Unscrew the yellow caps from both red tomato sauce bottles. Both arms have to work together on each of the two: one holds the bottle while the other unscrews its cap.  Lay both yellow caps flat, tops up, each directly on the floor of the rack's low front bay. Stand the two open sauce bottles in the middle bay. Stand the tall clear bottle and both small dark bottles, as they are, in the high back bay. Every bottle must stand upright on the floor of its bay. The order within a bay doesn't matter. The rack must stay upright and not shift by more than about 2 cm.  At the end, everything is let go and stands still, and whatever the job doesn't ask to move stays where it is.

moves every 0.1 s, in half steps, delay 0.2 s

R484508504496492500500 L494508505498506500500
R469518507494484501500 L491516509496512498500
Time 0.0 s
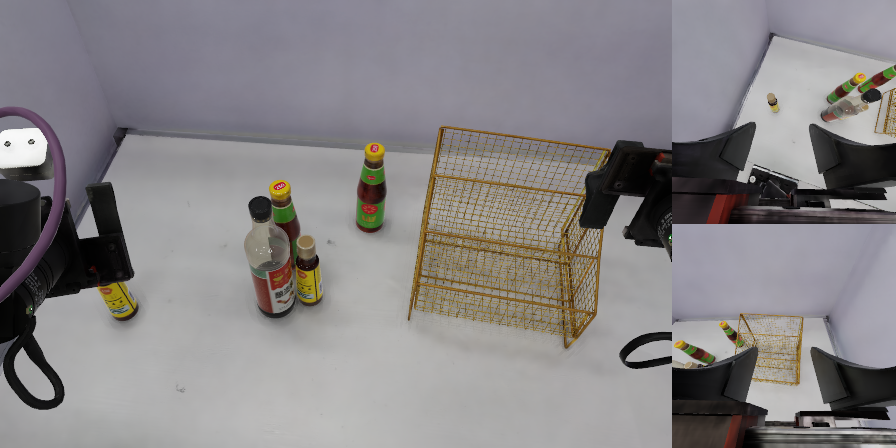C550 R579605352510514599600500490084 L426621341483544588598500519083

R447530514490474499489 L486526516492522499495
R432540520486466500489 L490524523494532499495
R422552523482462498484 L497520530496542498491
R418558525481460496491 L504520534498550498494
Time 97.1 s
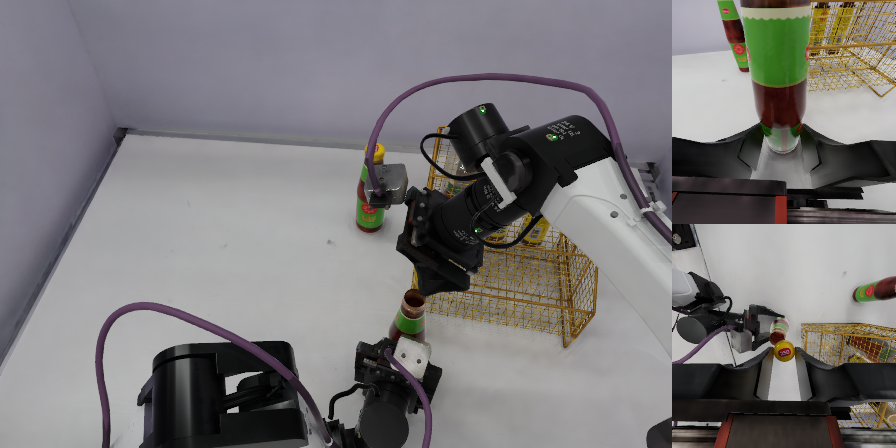C550 R526643346448585511522501597033 L524687344534502594594501466053

R527488525505558506490 L496504500
R525494529505558506490 L496504500
R525496529507558505490 L496504500
R526496531509560505490 L496504500
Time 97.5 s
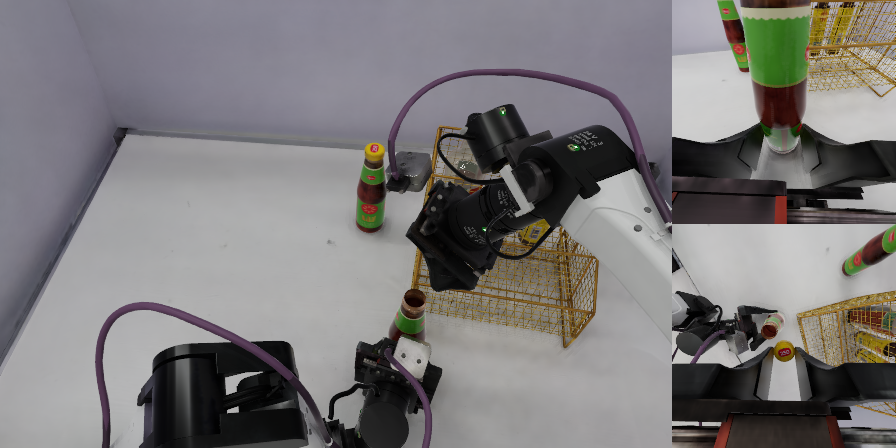C550 R531643347454585524546501589033 L524687344534502594594501466053

R526496531509560505490 L496504500
R526496533509560505490 L496504500
R526496533511560505490 L496504500
R526498533511560505490 L496504500
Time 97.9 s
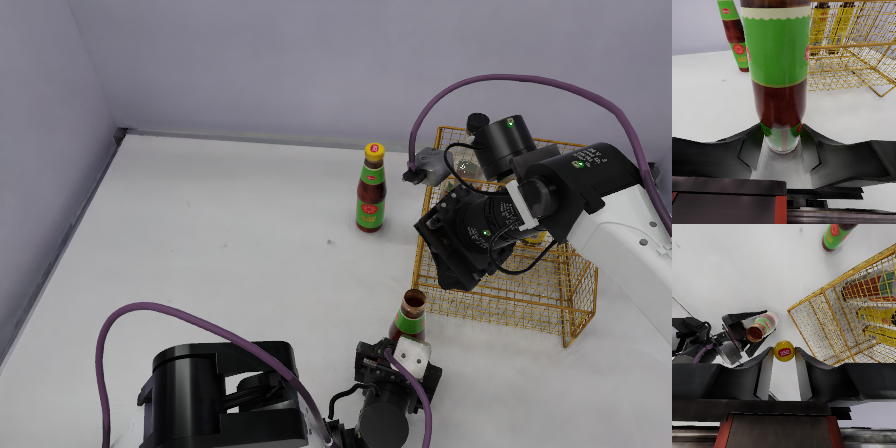C550 R536646350463586535568500573033 L524687344534502594594501466053

R528498531511560505490 L496504500
R528496533513560507490 L496504500
R528498533513560505490 L496504500
R530500533513562505490 L496504500
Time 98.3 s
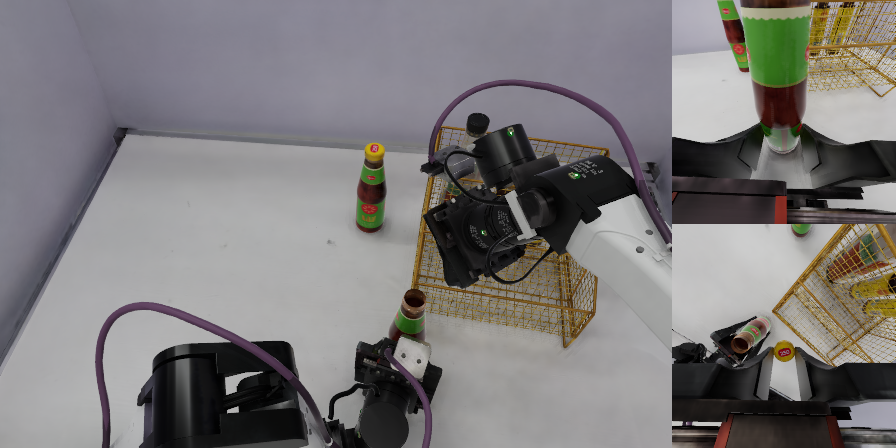C550 R540649352475587543585499552033 L524687344534502594594501466053

R530498533513562505490 L496504500
R530502533511562505490 L496504500
R521498528510546503490 L496504500
R521500528510542503490 L496504500
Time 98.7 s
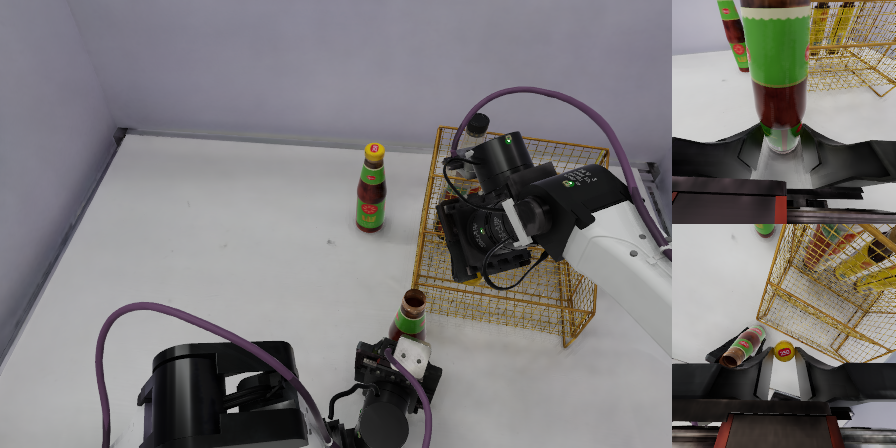C550 R544652355488586549596498527033 L524687344534502594594501466053

R519506526508540501490 L496504500
R519510524506538501490 L496504500
R514508521504530502490 L496504500
R514506521506528501490 L496504500
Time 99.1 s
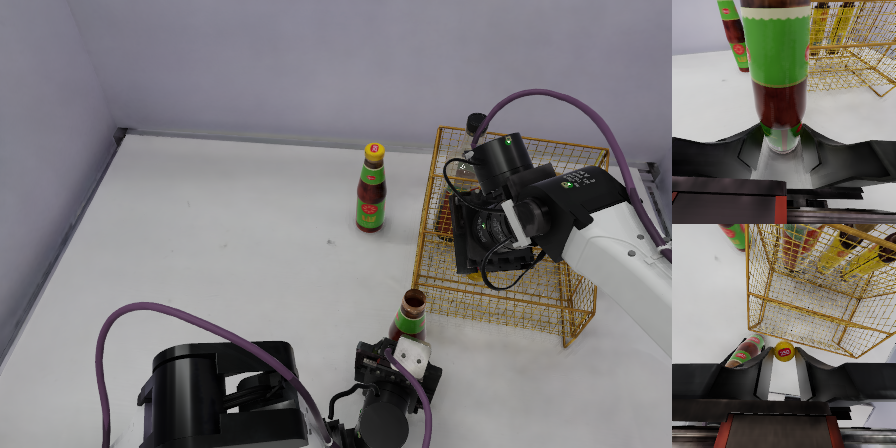C550 R547652357497585553600498508033 L524687344534502594594501466053

R516506520506528499490 L496504500
R516508520506530499490 L496504500
R518510520504532500490 L496504500
R514506519504526500490 L496504500
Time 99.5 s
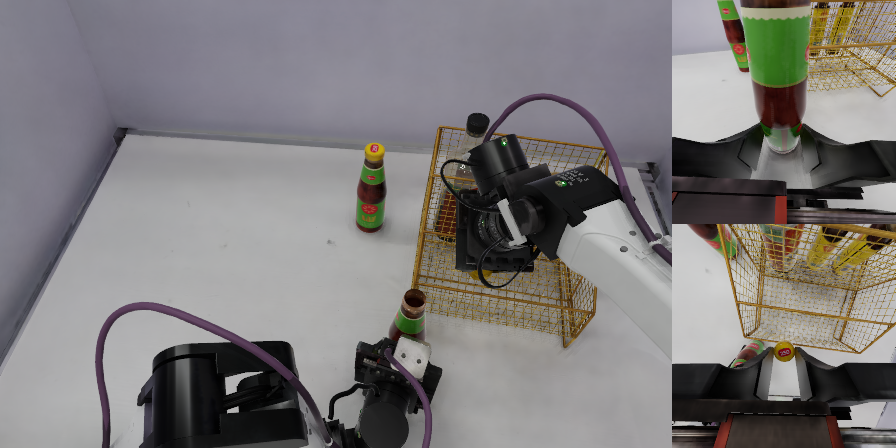C550 R548654358503585553600498496033 L524687344534502594594501466053

R512500515506518499490 L496504500
R507496511506512499490 L496504500
R505492510506508499490 L496504500
R505492510506506499490 L496504500
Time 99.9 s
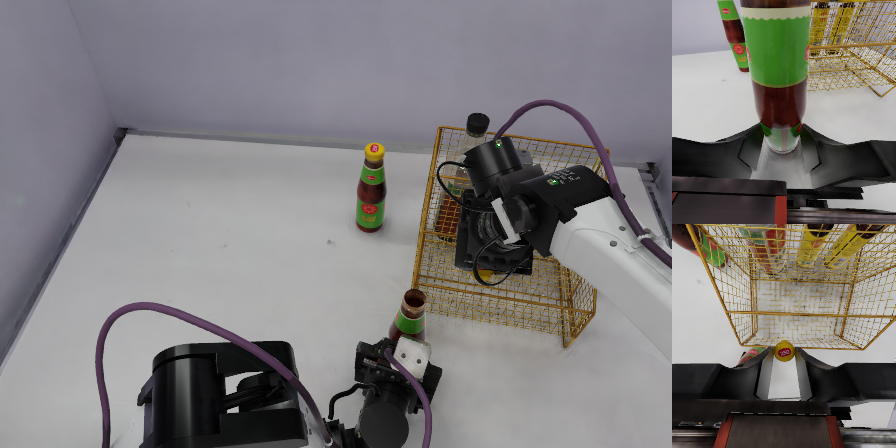C550 R550656359509585552599498487033 L524687344534502594594501466053

R503492510506504497490 L496504500
R503492510504504500490 L496504500
R501494508 L496504500
R499494506 L496504500
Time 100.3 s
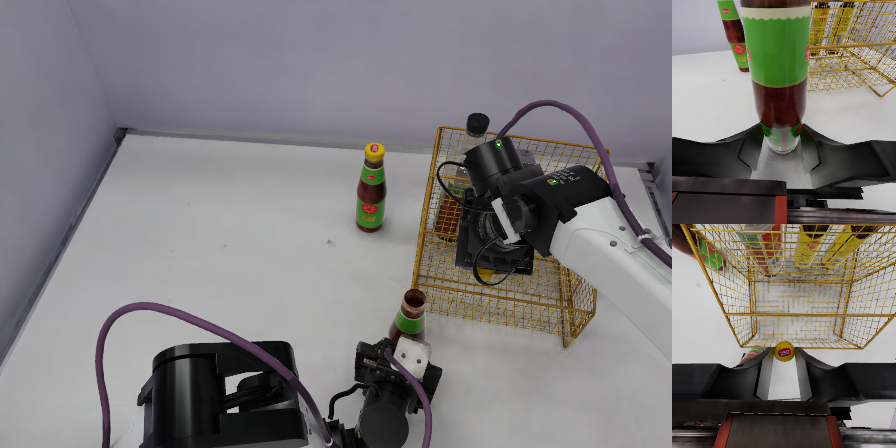C550 R550656359510585552599498485033 L524687344534502594594501466053

R499494506 L496504500
R499494506 L496504500
R499496506 L496504500
R498494504 L496504500
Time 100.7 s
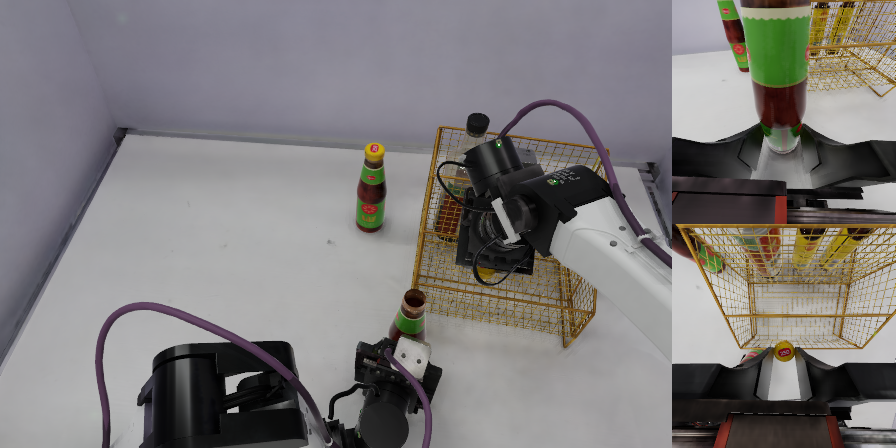C550 R551656360511584553599498483033 L524687344534502594594501466053

R498494504 L496504500
R498494502 L496504500
L496504500
L496504500
L496504500
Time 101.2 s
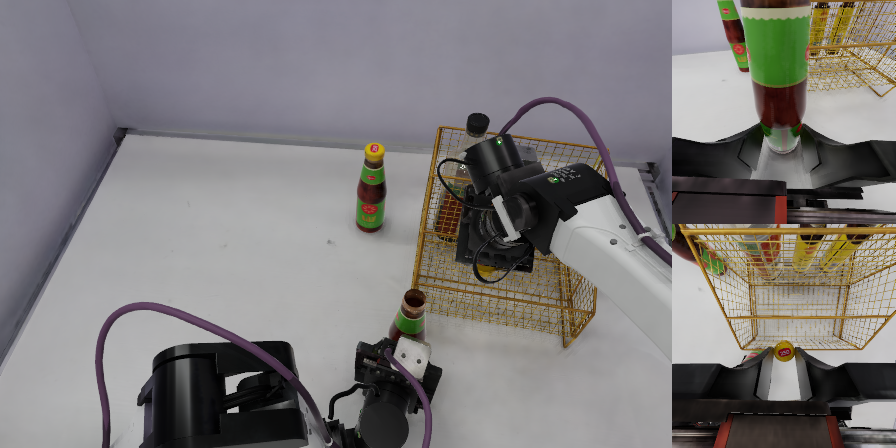C550 R550655360511584553599498483033 L524687344534502594594501466053

R497516506 L496504500
R495532513 L496504500
R496556519 L496504500
R498578518 L496504500
R501592512 L496504500
R501586510 L496504500
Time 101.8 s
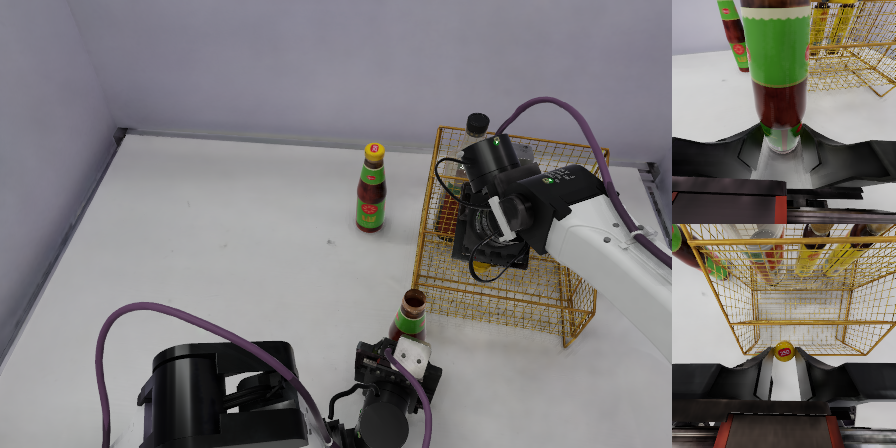C550 R550657363510583555599499483033 L524687344534502594594501466053

R501572510 L496504500
R499548506 L496504500
R498542502 L496504500
R500540498 L496504500
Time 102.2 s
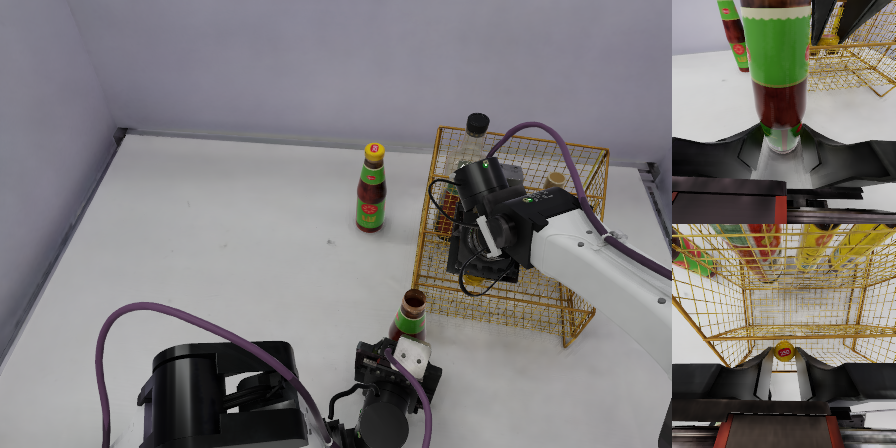C550 R550668365511584554598498482033 L524687344534502594594501466053

R501546494 L496504500
R503546492494496497490 L496504500
R501546490494496497490 L496504500
R501542490494496497490 L496504500
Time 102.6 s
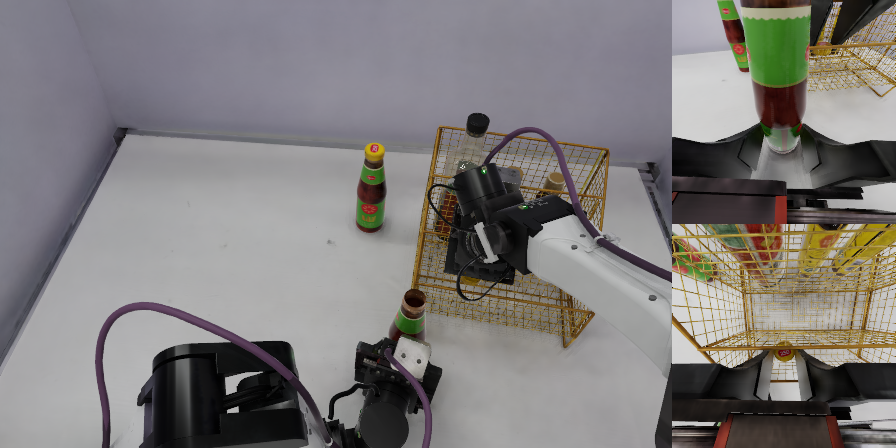C550 R550671367511582555598499481033 L524687344534502594594501466053

R503542488496496496490 L496504500
R503540488494496497490 L496504500
R502534486494496497490 L496504500
R502528486494496497490 L496504500
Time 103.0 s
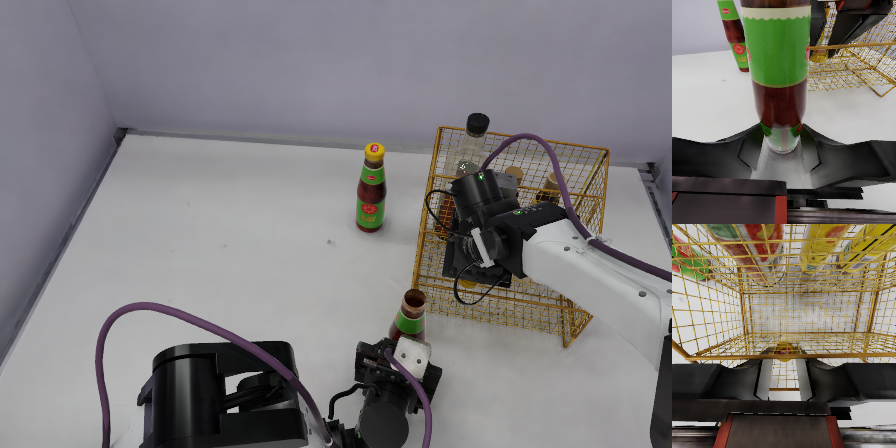C550 R550674367511582555598499481033 L524687344534502594594501466053

R502524486494496497490 L496504500
R504524483494496497490 L496504500
R504524483494496497490 L496504500
R504524483494496497490 L496504500
R502520486496498498490 L496504500
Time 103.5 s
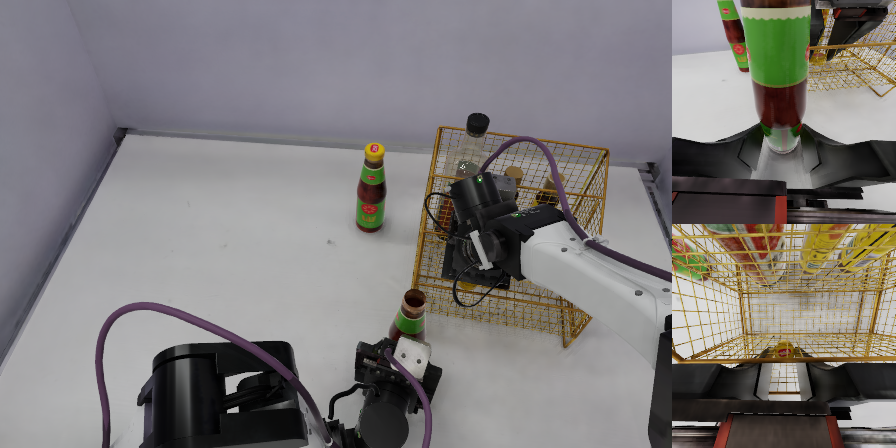C550 R550676368511583555598499481033 L524687344534502594594501466053

R501510492 L496504500
R498502496 L496504500
L496504500
L496504500
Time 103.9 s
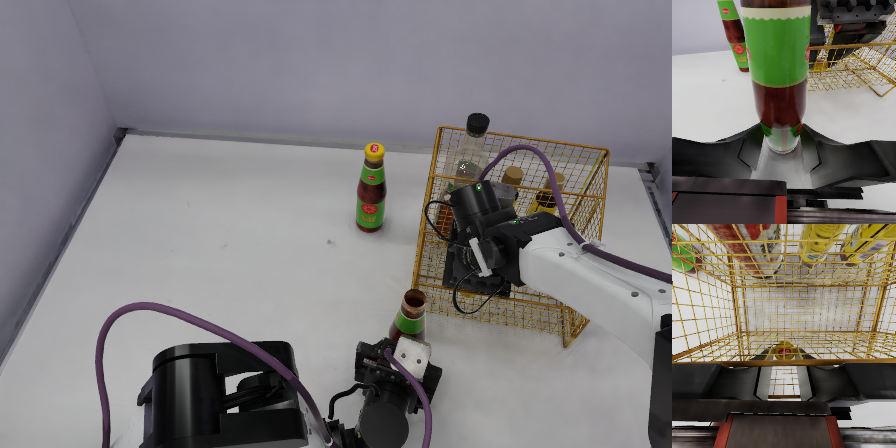C550 R551678366512583554598498482033 L524687344534502594594501466053

L496504500
L496504500
L496504500
R500500498498498500514 L496504500498500502531
R500500498498498500511 L496504500498500502531
R500500498498498500511 L496504500498500502530
L500484504501494492500
